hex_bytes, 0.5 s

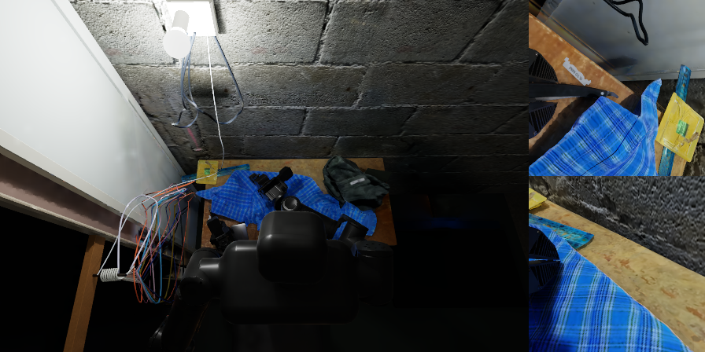R -66 1281 511, -48 68 56, 44 74 -52, 0. L -220 1284 278, -33 73 60, 87 0 49, 21. Camera 1306, -1 93 37, 100 1 0

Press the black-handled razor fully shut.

8868347CE800800800FFF800800800800800800F28
